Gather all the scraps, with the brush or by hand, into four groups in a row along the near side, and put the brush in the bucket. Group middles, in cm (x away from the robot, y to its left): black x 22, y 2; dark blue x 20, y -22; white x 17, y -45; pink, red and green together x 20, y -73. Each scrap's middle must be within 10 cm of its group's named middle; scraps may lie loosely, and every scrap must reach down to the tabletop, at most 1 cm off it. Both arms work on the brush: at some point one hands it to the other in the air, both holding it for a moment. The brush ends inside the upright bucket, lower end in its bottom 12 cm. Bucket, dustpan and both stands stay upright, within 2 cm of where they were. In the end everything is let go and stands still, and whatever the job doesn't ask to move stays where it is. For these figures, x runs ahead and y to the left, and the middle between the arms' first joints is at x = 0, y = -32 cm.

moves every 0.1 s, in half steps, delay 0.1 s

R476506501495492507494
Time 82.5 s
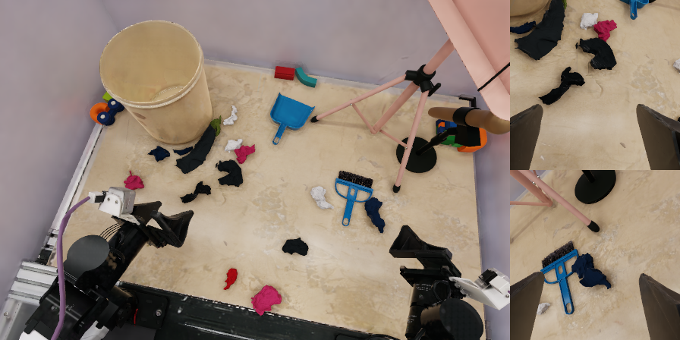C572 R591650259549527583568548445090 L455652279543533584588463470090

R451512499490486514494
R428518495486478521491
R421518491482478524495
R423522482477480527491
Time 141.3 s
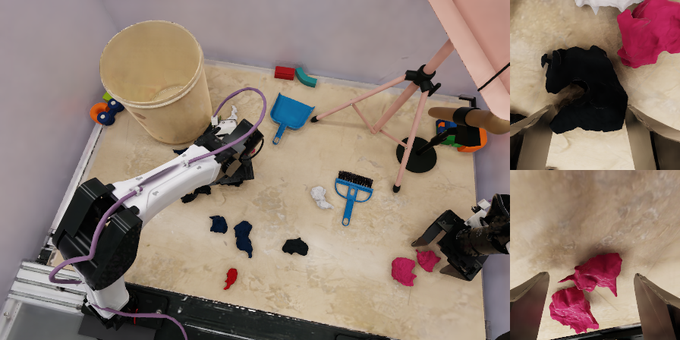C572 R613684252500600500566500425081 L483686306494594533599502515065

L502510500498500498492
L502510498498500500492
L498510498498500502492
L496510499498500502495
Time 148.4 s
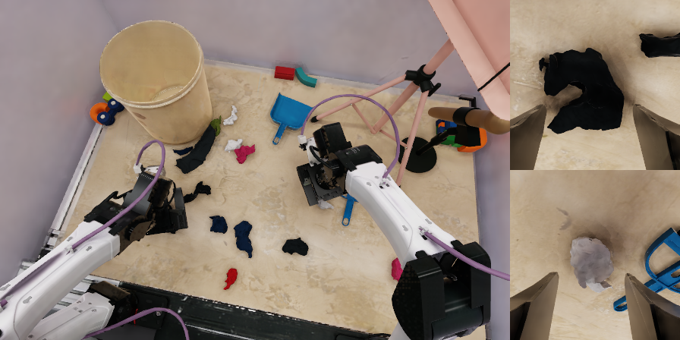C572 R546682291494599515594500533062 L441685275495595531599501515083

R500534498500502500492
R500524498498502500492
R501516496498502500492
R503514493498502500492
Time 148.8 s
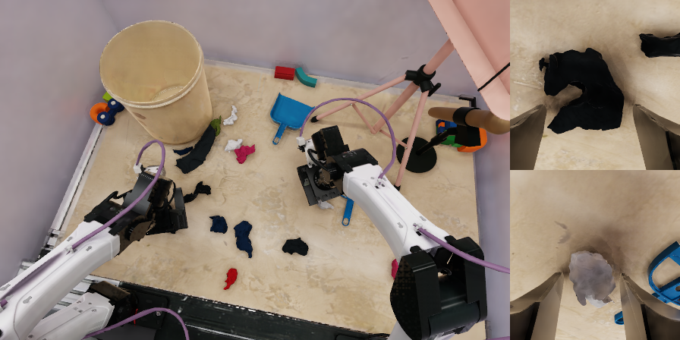C572 R545685292494598516594500533051 L441685275495595531599501515083

R502514491498502498492
R502514491498502498492
R502512491496502499492
R501508494498502500492
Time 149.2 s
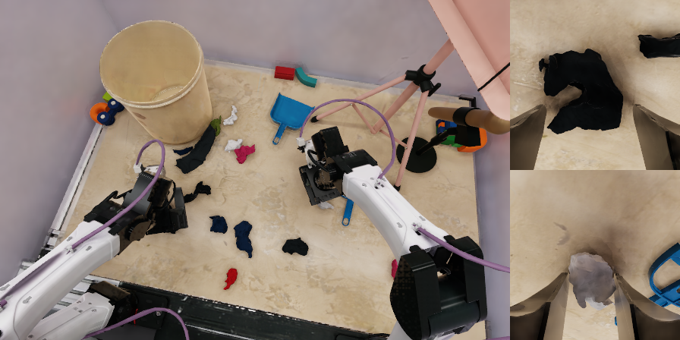C572 R545686292494598516594500533040 L441685275495595532599501515083

R501506496498500500492
R501506496498500500492
R499506496498500500492
R499506496498500500492
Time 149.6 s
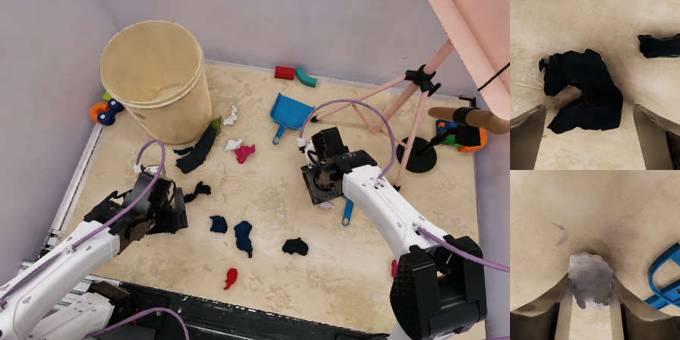C572 R546686292495598516595500533031 L441685275495595532599501515083

R499506496498500500492
R499504496498500500495
R499504496498500500495
R501480496498500500506 L500484500
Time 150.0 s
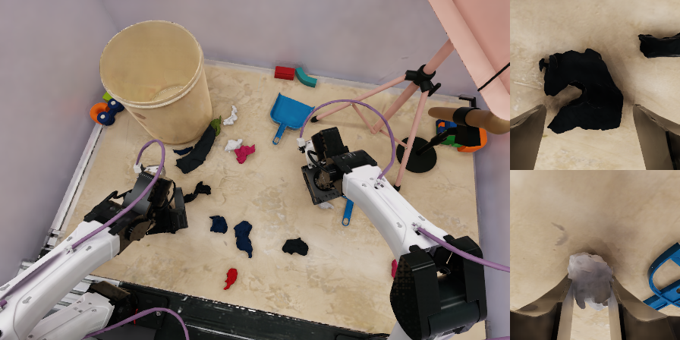C572 R546686292495598517595500533029 L441685275495595532599501515083

R499454496 L500466500
R499424494 L502448502500504500500
R500394498 L502442500498506500500
R498372500509500504500 L503450495493514503500
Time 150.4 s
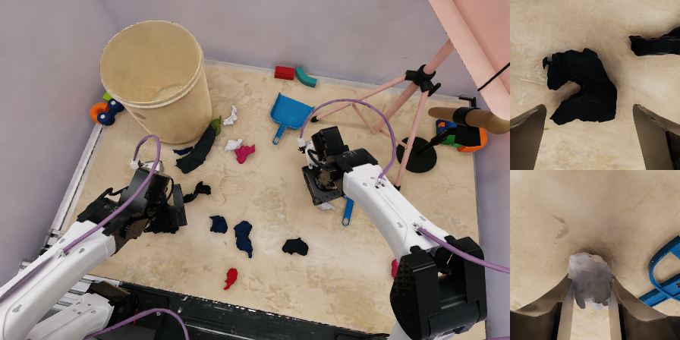C572 R546684291495599514595500533029 L442679276496594534599500514083

R499362494518500507500 L505462493487522507500
R499372486520500506500 L504476491487522507500
R500376478524500508500 L512484498485528507495
R498388470526500507500 L519490504483534507495
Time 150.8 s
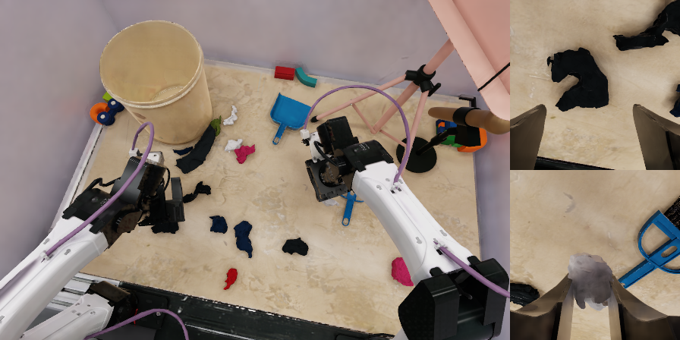C572 R546671291494598519595500533029 L443670278498594534600500507083

R499414453522500508500 L531496514481540508492
R498430447522500508500 L539502521483544507492
R496446448522500508500 L543510522483548507493
R495456454522500508500 L543516520485548505500
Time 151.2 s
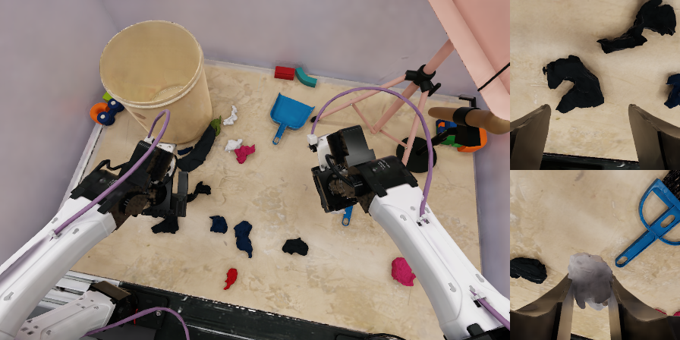C572 R546663283492597525595500533029 L447668282500596528599502490073

R492462449520500508500 L543518522485548505500
R493466444520500508500 L543520522487548505500
R494474434513502506500 L541520521488546502500
R494480428507502503500 L538522517488542502500
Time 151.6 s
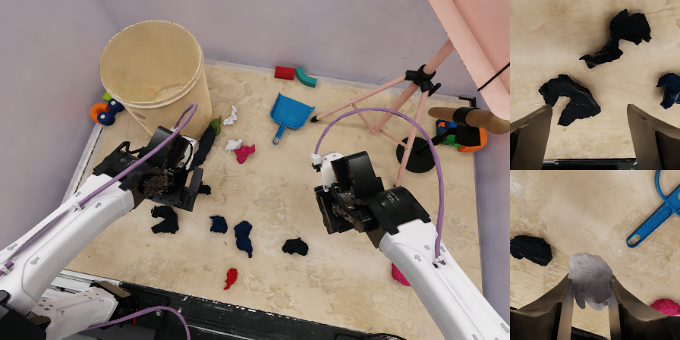C572 R546662272490596527594500533029 L452669288503597523595504470072

R495484434502502502500 L533520512488538502500
R499508439496502499500 L535522514490536502500
R503530440489502496500 L537522513490536502500
R504540448489502494500 L535524512490534502500
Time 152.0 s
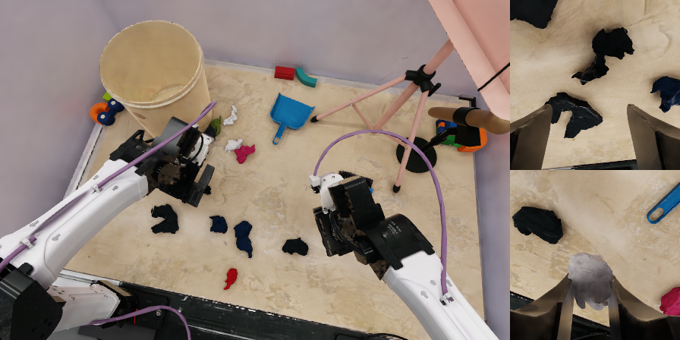C572 R545664261490596525594502534029 L456670292506598519589503454072

R503548465491502494500 L533524512490532502500
R500546488495502495500 L530522508490528500500
R498544502497504496500 L527522505490524500500
R500534508 L522518500492520500500
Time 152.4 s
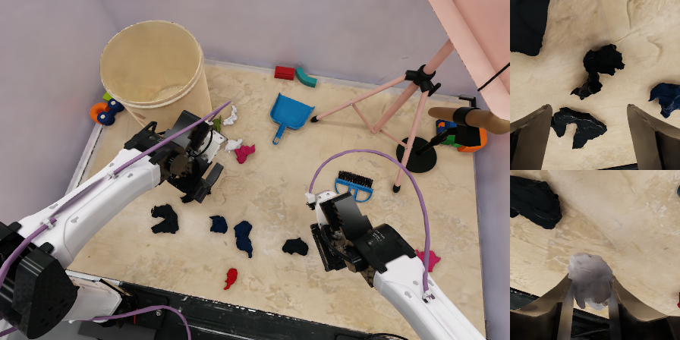C572 R546673253493599515594502533029 L460672296509598516582502443072

R500526510 L522520496492518502500
R499520515506500499500 L519520494492516502500
R497518517508500498500 L520520496492514502500
R499518515506500499500 L518520497492512502500
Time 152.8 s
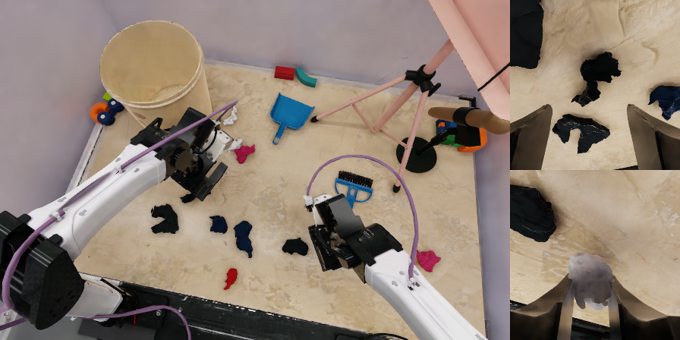C572 R546679252494599513595502532029 L462672297510598515578502438072

R500510512506500499500 L515518493492510502500
R500506512508500498500 L515516491492508502500
R500506512508500498500 L512516488492506500500
R500510510506500499500 L512516488492504500500
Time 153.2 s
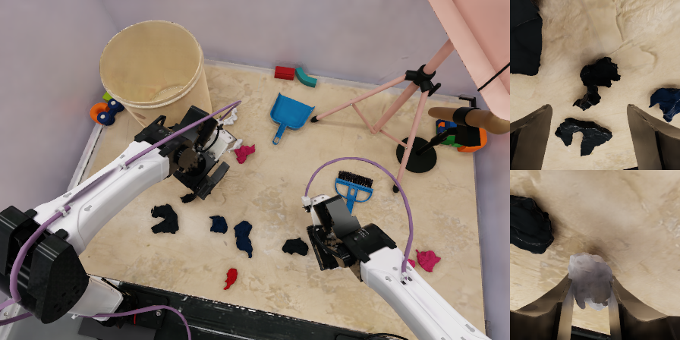C572 R546682253494599513595502533029 L463673298510598514576502436072

R500512510 L510516488492504502500
R500506512506500499533 L510516488492504502500
R500498512506500499533 L508516488494504501500
R500492512506500499526 L505510493
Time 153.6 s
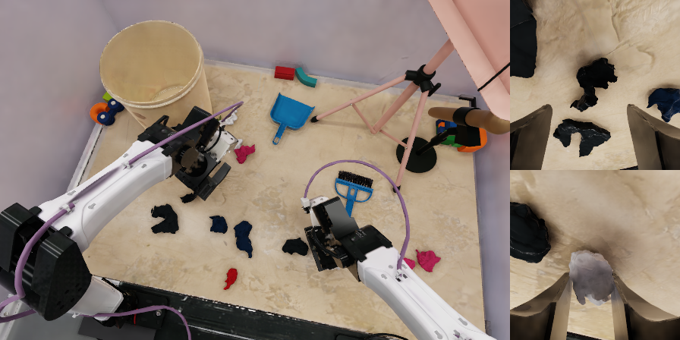C572 R546685253494599513595502533048 L464674297510599512576500435072

R500490512 L501504496
R502490510
R502492510
R502492510
R502492510
R500492510
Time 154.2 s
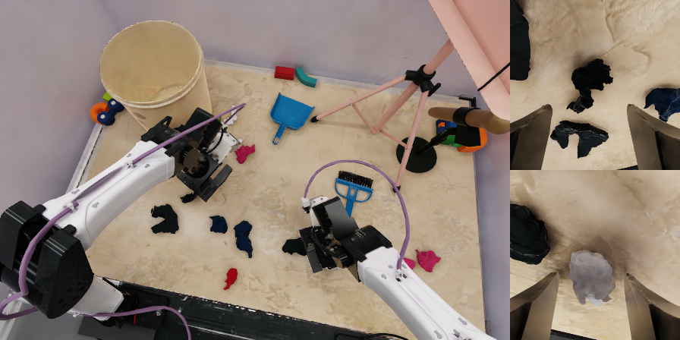C572 R546685253494599513595501533061 L464674297510599511575500434072

R500492508
R498492509
R498492509
R497492507
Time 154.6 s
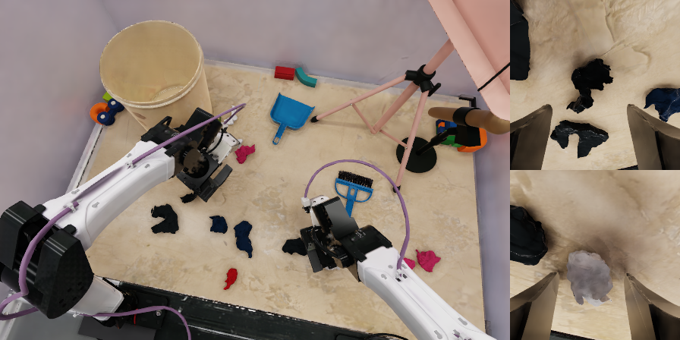C572 R546685253495599514595500532061 L464674297510599511575500434072

R499494504
hold
hold
hold
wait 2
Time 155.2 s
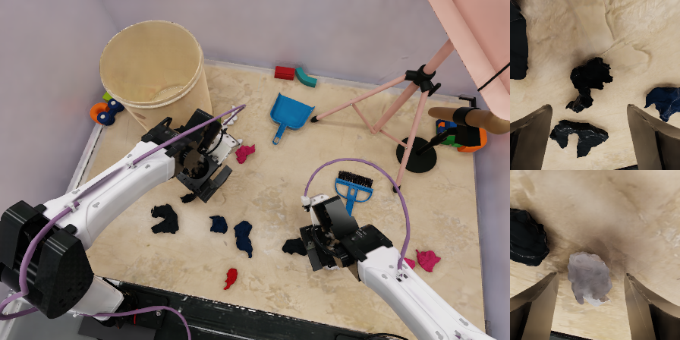C572 R546684254495599515595500532061 L464675296510599510575499434072

hold
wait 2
L500514498
L499530494
L499544494
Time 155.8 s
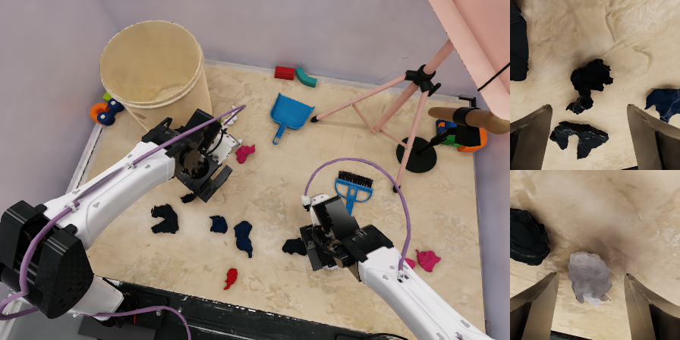C572 R546684254494599515595500532061 L464676296510599511575500434072

L500550500
L505546507502500500495
L506548509502500500495
L505544507502500500492
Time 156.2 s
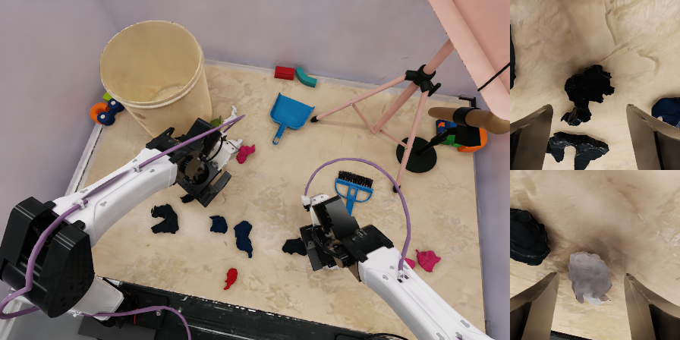C572 R546684254494599515595500532061 L463682295510599510575499434069

L503540506500500500492
L503526506500500500492
L505516507500500500492
L503512504500500500492
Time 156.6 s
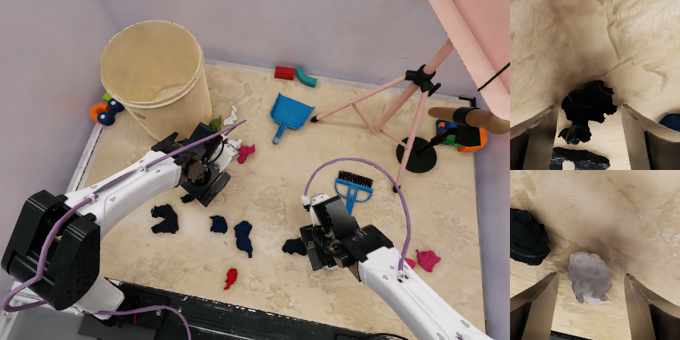C572 R546684254494599515595500532061 L464686295510599511575499434059

L500510500498500500492
L500510498498500502492
L500510498498500502492
L500508498498500502492
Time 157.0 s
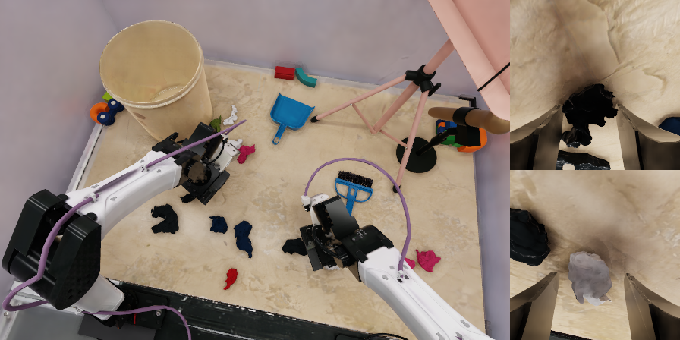C572 R546684254494599515595500532061 L464687296511599511575500434047

L500506498498500500492
L498506498498500502492
L498506500498498502492
L496506499498498502492
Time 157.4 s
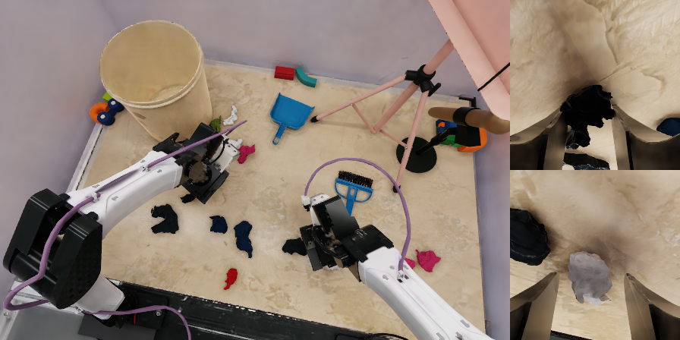C572 R546684254494599515595500532061 L464687296511599511575499434039

L498506498498498502492
L498506498498498502495
L498506498498498502495
R500476498 L498480498498498502506
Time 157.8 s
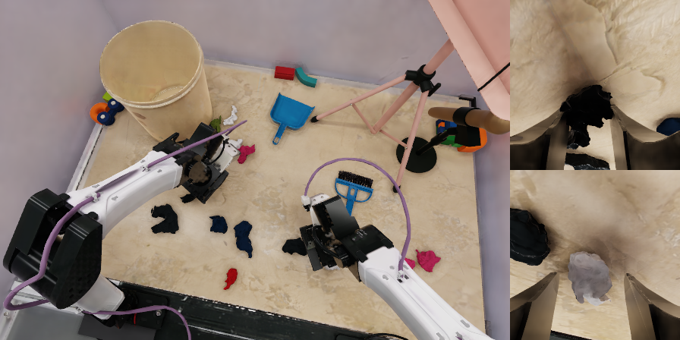C572 R546684254494599515595500532061 L464687296511599511575499434037

R500452498 L498454498
R490426512506500501500 L498426498
R482412524510502500500 L498398500
R469428539512502500507 L496386503
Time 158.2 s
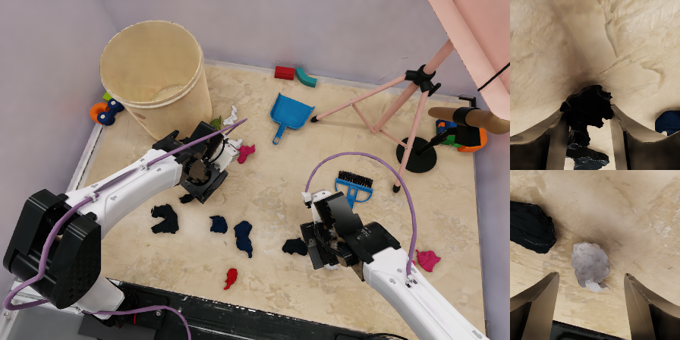C572 R545677256493598518595501533061 L464684295509599509575499434037

R460452546512504498507 L491382496
R464476544509506496505 L486392490
R461498552509508494508 L472398483
R459510561511510494508 L461404477
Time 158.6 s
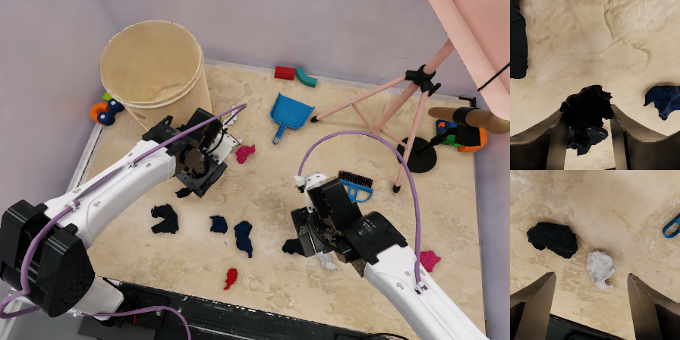C572 R538666264491596527594500534069 L464673296509599509575499434037

R451510573517510495506 L450406473
R461508560516510497500 L458418482
R458506567520512500507 L452432481
R453508574523512502507 L444448474
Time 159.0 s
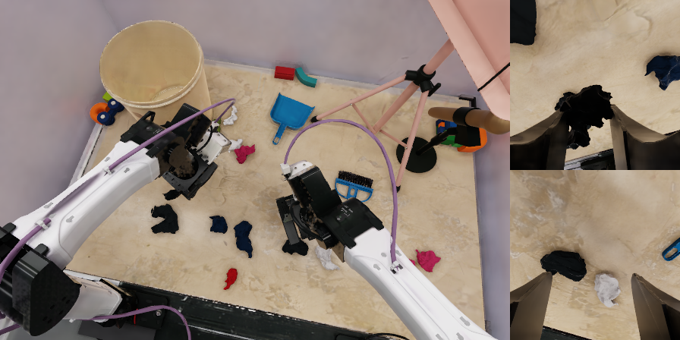C572 R532666272493594532594496533076 L459665293508599509575500434037

R444508588527512503505 L432458466
R453512574523510504500 L443466466
R453512576523510504500 L442474462
R452510578525512505500 L442482460
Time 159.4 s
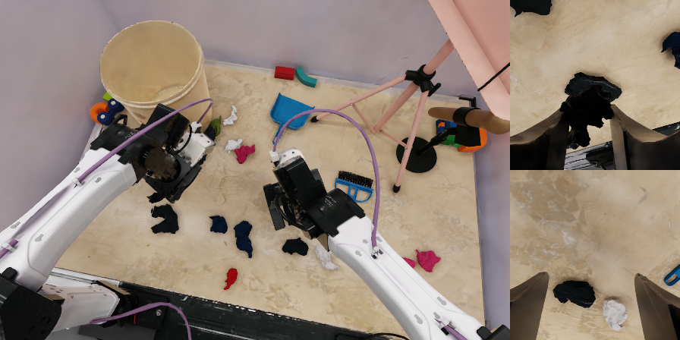C572 R525667281492591540595495530082 L451662290508599511576501435037

R438508593530512507500 L430488452
R447510575525510505500 L444482464
R450512577525510505500 L449482467503504495500
R448510581526512507500 L449486467501504496500
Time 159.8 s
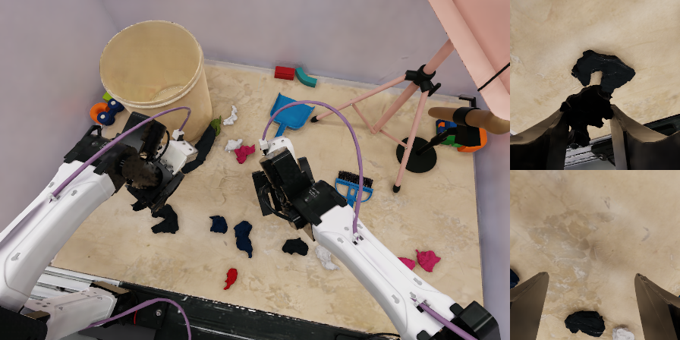C572 R519667290491587549596494528082 L441662285508599510576501435037

R441510595528514509500 L439494457499504496500
R450512577524512508500 L451490467
R449512575524512510500 L455494468501504496500
R448512577524512510500 L457502466501506494500
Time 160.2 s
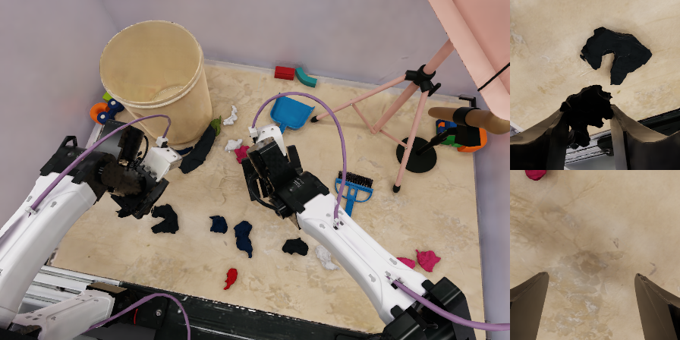C572 R512668300491582557597494525082 L433663282508599510576500435037

R441510587527512511500 L450510463501504494500
R434512594529512513500 L449524467503502495500
R434516592527512513500 L459536475507504495500
R447512575524510510500 L473532487509506494500
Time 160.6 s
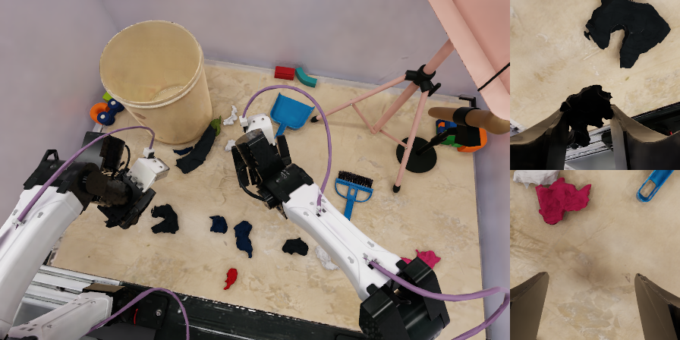C572 R505669310489576564597495522082 L425667276508599507576498435037

R452510570520510510500 L483538495509506494500
R460508558518510509500 L491536508513504493500
R463506554516510509500 L496536509513502493500
R468510545514508508500 L498532511511502494500
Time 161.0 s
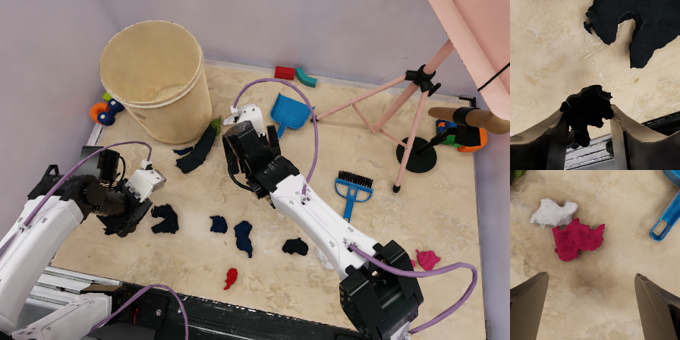C572 R499670319488571570598497520082 L422675272509599506575497434037

R474514534511508506500 L501526514511502496500
R477514529511508506500 L503522516509500496500
R479512526511508506500 L502522512507500495500
R482510524509506504500 L502514510505500495500
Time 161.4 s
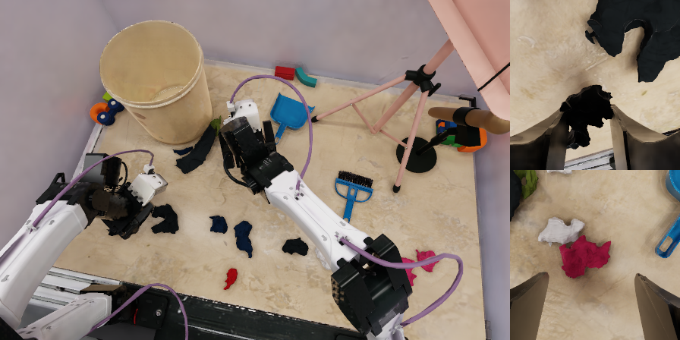C572 R496670322488569572598498519082 L421681273509599508575499433037

R484510521509506504500 L503512507505500495500
R487510519507506505500 L503512506505498495500
R489512514507506503500 L503514504503498495500
R490512514507506503500 L503514504
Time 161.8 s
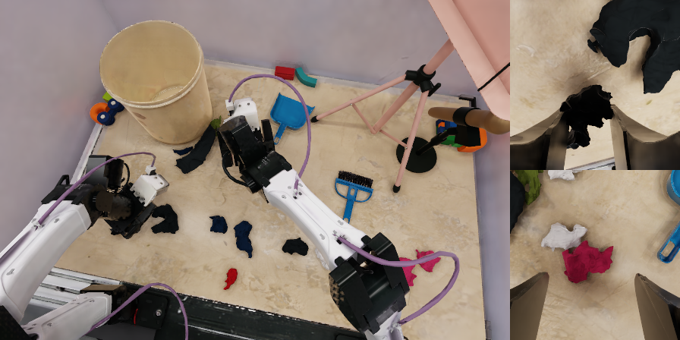C572 R495670323487568573598498519082 L421683273509599509574499433037

R490512514507506503500 L503508506503498495533
R490512512505506503500 L503502506503498495533
R491506508 L503498504503498495525
R495500505 L502496502
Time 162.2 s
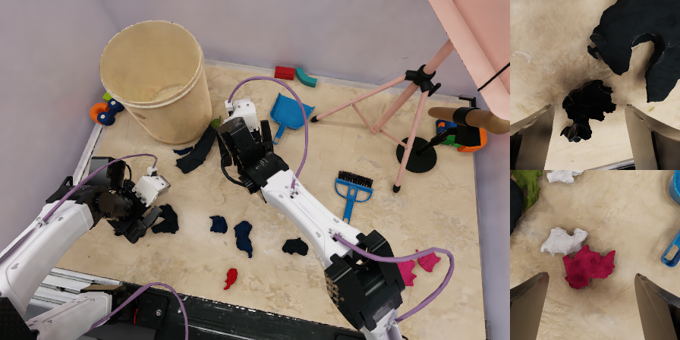C572 R494672324489567574599498517082 L421685274509599510574499433068

R498494502 L502496500
R500492502 L502496500
R502494500 L502496500
R502496500 L504496499
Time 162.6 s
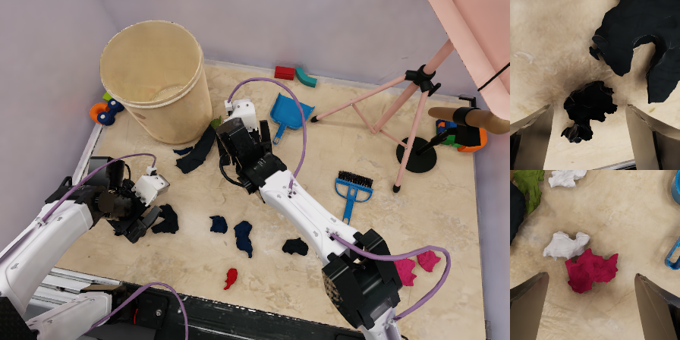C572 R494672325489565575599499515082 L421685274510599510575499434069

R502496500 L502496500
R502496500 L502496498
R502496498 L500496500
R502496498 L500496498
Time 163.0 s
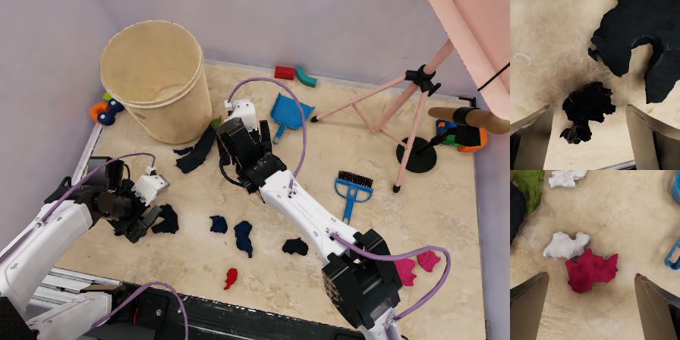C572 R494672325489565575599499515082 L421685274511599510575498434069

R502496498
hold
hold
L499500496
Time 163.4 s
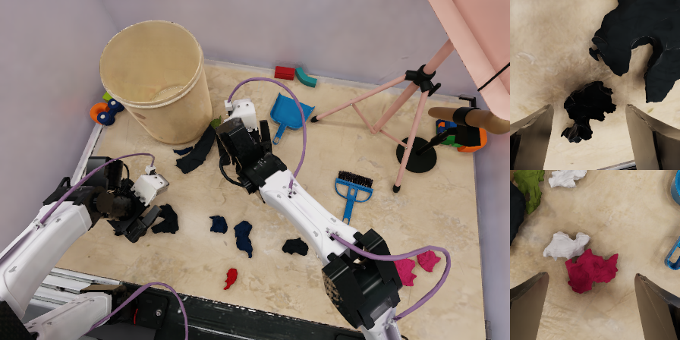C572 R494672325489565575599499515082 L422685274512599511575499434069

hold
hold
hold
hold
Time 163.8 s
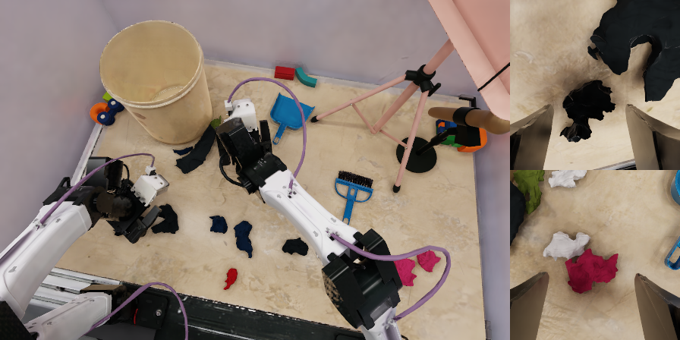C572 R494672325489565575599499515082 L422685274512599511575498434069

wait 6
R500496500
hold
hold
hold
hold
hold
R502512500
R502530498
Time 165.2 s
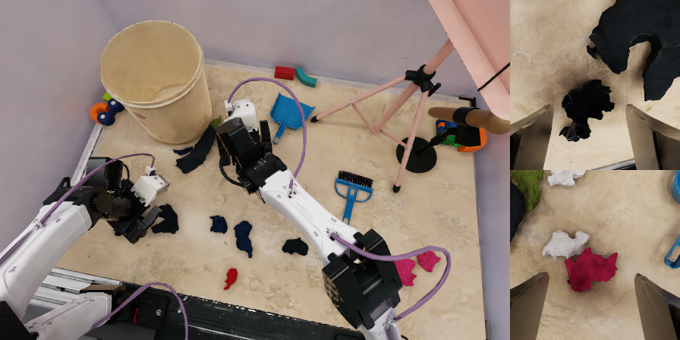C572 R494672325489566575599499515082 L422685274512599510575498434069

R502546498
R500558498
R496556503
R495556507
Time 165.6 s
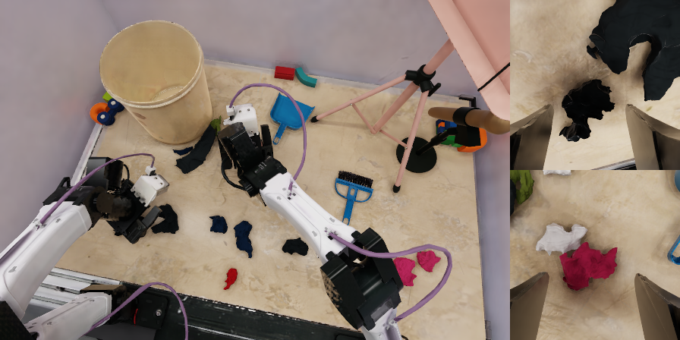C572 R495676324489566574599499515082 L422685274512599510575498434069

R495556507
R497560505
R502572498498498500495
R504584491498498498495
